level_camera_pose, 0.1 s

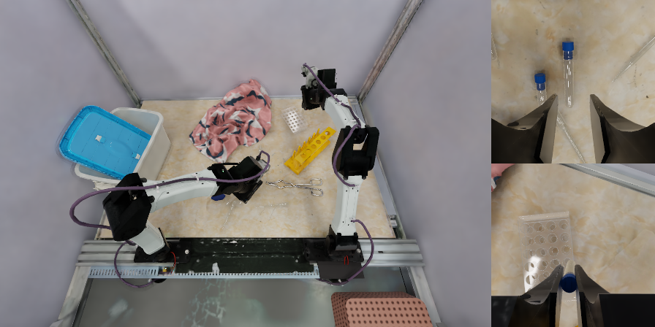R 241 743 710, -22 67 71, 95 -2 31, 11. L -23 799 311, 34 89 31, 71 -3 -70, 32. Camera 859, -3 87 48, 100 3 0
R560686428478567571595498531011 L494700328534589531571497430032

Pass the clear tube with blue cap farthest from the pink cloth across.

R559685426477567570595498532000 L492709326525593525572500430033
